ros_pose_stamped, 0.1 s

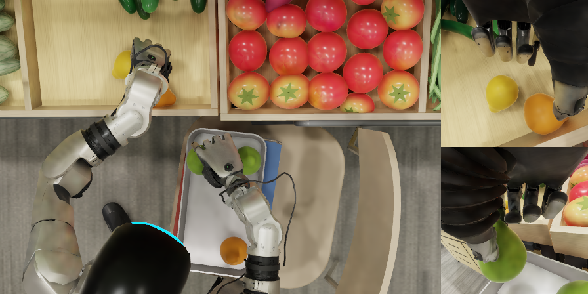R 210 26 311, -31 33 -89, -70 -71 -2, 37, tips -8 -86 141, -9 -135 139, 5 -90 99, 16 -92 90, 31 -98 80. L 321 181 323, -50 9 -86, 83 31 -46, 68, tips -24 65 139, -23 152 133, -3 95 93, 11 99 86, 25 101 78. Camera 359 -71 1457, -10 7 -99, 39 -92 -10
right_pose: {position: {x: 0.2099, y: 0.0262, z: 0.3106}, orientation: {x: -0.901, y: 0.366, z: 0.213, w: 0.095}}
right_gripper: {position: 0.0367}
right_thumb: {thumb_x: -0.0077, thumb_y: -0.0857, thumb_z: 0.1413}
right_index: {index_x: -0.0093, index_y: -0.1346, index_z: 0.1392}
right_middle: {middle_x: 0.0046, middle_y: -0.0903, middle_z: 0.0985}
right_ring: {ring_x: 0.0163, ring_y: -0.0924, ring_z: 0.0903}
right_little: {little_x: 0.0313, little_y: -0.0978, little_z: 0.0803}
left_pose: {position: {x: 0.3213, y: 0.1810, z: 0.3234}, orientation: {x: -0.575, y: -0.774, z: 0.118, w: 0.237}}
left_gripper: {position: 0.0682}
left_thumb: {thumb_x: -0.0240, thumb_y: 0.0653, thumb_z: 0.1392}
left_index: {index_x: -0.0232, index_y: 0.1520, index_z: 0.1329}
left_middle: {middle_x: -0.0030, middle_y: 0.0953, middle_z: 0.0929}
left_ring: {ring_x: 0.0110, ring_y: 0.0994, ring_z: 0.0863}
left_little: {little_x: 0.0254, little_y: 0.1011, little_z: 0.0780}

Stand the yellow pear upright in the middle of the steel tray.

right_pose: {position: {x: 0.2097, y: 0.0271, z: 0.3079}, orientation: {x: -0.904, y: 0.367, z: 0.200, w: 0.087}}
right_gripper: {position: 0.0302}
right_thumb: {thumb_x: -0.0078, thumb_y: -0.0854, thumb_z: 0.1413}
right_index: {index_x: -0.0093, index_y: -0.1347, index_z: 0.1392}
right_middle: {middle_x: 0.0046, middle_y: -0.0903, middle_z: 0.0984}
left_pose: {position: {x: 0.3334, y: 0.1932, z: 0.3283}, orientation: {x: -0.567, y: -0.781, z: 0.080, w: 0.249}}
left_gripper: {position: 0.0715}
left_thumb: {thumb_x: -0.0238, thumb_y: 0.0657, thumb_z: 0.1392}
left_index: {index_x: -0.0230, index_y: 0.1516, index_z: 0.1330}
